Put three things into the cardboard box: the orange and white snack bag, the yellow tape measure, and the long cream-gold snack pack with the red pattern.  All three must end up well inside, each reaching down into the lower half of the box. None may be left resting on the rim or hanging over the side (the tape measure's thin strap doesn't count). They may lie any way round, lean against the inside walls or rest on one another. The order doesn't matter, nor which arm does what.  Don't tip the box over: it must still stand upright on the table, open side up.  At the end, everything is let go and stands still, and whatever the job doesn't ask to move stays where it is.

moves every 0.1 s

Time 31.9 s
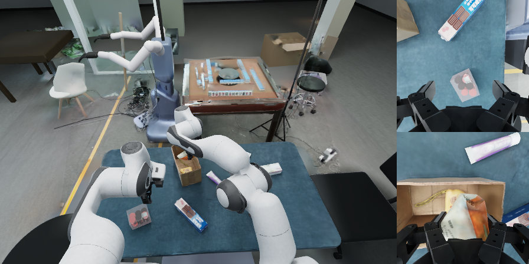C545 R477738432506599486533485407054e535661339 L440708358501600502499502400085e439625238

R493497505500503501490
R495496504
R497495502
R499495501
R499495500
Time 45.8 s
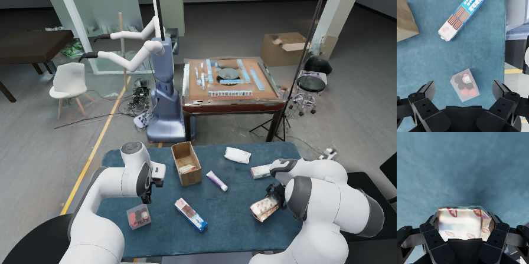C545 R593766371465591479550500414068e580626308 L440708358501600502499502400085e439625238

R477461511501484495490
R472474515502482494490
R475481513502483494490
R477485513503483495490
R476485514503482495490
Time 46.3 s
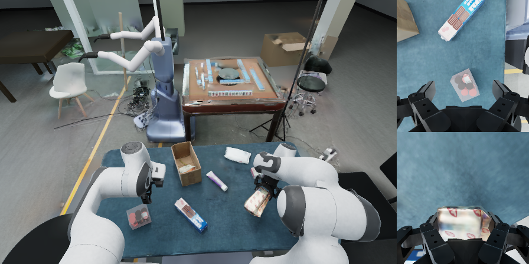C545 R579755378481595475576498435068e572622301 L440708358501600502499502400085e439625238

R475484514504482495490
R476484514504482495490
R476485514504482496490
R476485515505482496490
R475485515505482496490
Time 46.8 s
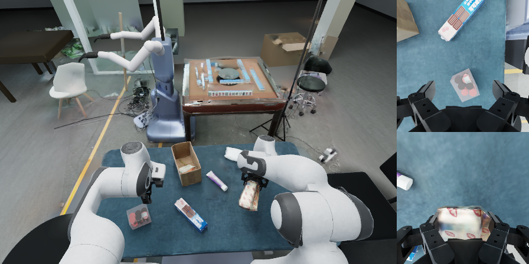C545 R566748385494597479592497461068e567621299 L440708358501600502499502400085e439625238

R475484515506482496490
R475484516505482497490
R476485516506482498490
R477485516506483498490
R476485515506482498490
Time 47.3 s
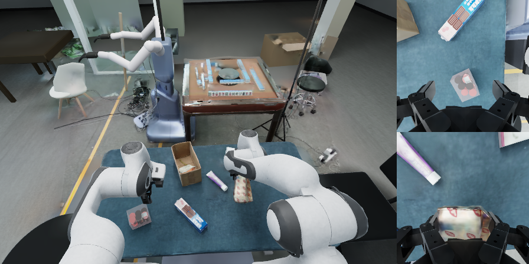C545 R552740393503599489600496493068e563620296 L440708358501600502499502400085e439625238

R475484515506482498490
R474484516506482499490
R475484516507482499490
R475485516506482500490
R475485515506482500490
